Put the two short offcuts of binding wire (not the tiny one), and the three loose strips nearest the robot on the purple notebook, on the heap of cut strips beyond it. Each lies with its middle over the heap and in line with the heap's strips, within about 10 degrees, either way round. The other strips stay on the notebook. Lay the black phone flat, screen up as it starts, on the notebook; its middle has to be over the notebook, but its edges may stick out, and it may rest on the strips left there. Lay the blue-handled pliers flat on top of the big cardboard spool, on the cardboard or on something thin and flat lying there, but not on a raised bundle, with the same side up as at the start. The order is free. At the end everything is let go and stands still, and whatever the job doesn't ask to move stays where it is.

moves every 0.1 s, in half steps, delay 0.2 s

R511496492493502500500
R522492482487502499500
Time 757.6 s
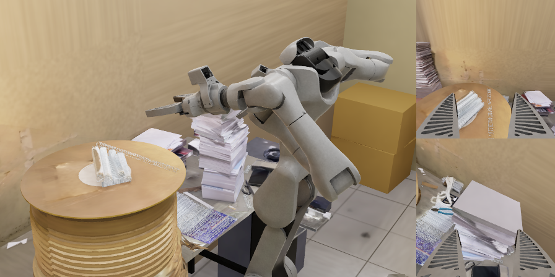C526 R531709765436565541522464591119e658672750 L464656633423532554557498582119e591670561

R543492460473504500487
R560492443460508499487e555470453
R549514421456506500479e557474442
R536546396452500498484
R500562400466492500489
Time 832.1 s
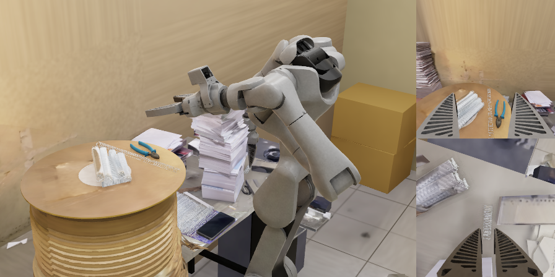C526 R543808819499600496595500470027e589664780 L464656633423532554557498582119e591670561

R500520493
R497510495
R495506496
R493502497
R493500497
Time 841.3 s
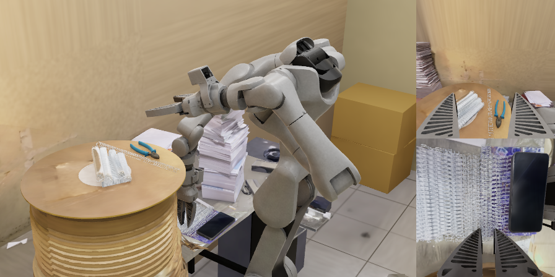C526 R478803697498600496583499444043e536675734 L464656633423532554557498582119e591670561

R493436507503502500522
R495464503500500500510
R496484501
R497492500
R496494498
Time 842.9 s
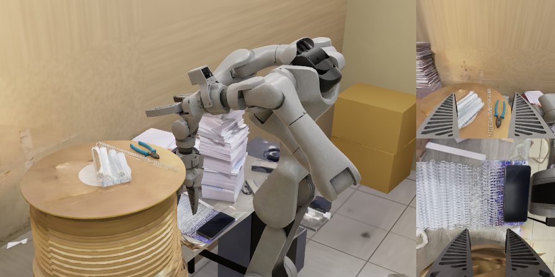C526 R477790698497600496583500444078e535667740 L464656633423532554557498582119e591670561

hold
hold
hold
hold
hold
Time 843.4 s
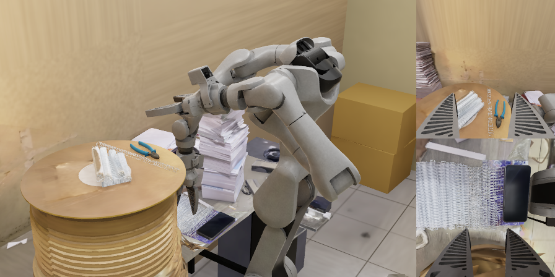C526 R477790698497600496583500444078e535667740 L464656633423532554557498582119e591670561

hold
hold
hold
hold
hold
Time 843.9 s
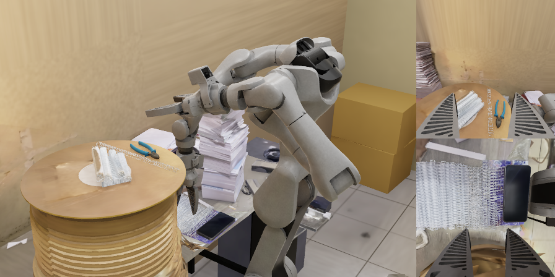C526 R477790698497600496583500444078e535667740 L464656633423532554557498582119e591670561

done
